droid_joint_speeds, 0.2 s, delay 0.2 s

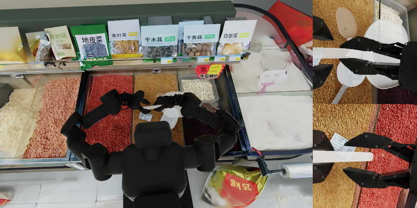R joints -41 -50 46 -130 -8 51 56, 443 -42 189, 23 57 -79, 95 4 31, 23. L joints -63 47 -61 -120 31 55 -44, 440 9 197, 16 -61 -78, -99 -4 -16, 49. Camera -195 -9 1281, 52 -3 -85, -8 -100 -1

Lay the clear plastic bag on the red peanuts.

[0.00, 0.00, 0.00, 0.00, 0.01, 0.00, 0.01, 1.00, -0.01, -0.01, -0.01, 0.02, -0.02, -0.03, -0.03, 1.00]
